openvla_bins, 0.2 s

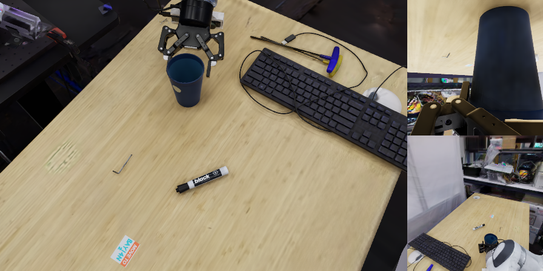R -36 -139 754, -14 99 3, 99 14 -8, 87. Camera 696, -1 -45 -89

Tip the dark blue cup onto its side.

128 129 128 127 127 128 255
